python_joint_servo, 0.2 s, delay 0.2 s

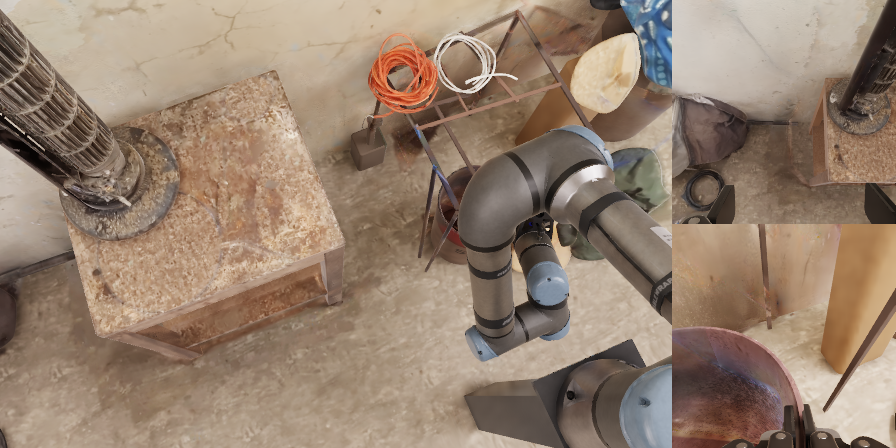R joints -88 -211 -91 78 70 18, 415 -566 -391, 69 -31 -66, -41 -91 0, 8. L joints -44 -53 -111 -85 71 42, 370 424 511, 47 1 -88, 0 -100 -1, 88. Camera 166 -10 1050, 24 -10 -97, -38 -93 0
right.servo_j([-1.528, -3.683, -1.592, 1.357, 1.228, 0.314])
right.gripper.move(0.008)
left.servo_j([-0.765, -0.923, -1.937, -1.492, 1.237, 0.738])
left.gripper.move(0.088)

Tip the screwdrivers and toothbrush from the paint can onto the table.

right.servo_j([-1.524, -3.686, -1.589, 1.352, 1.225, 0.317])
right.gripper.move(0.040)
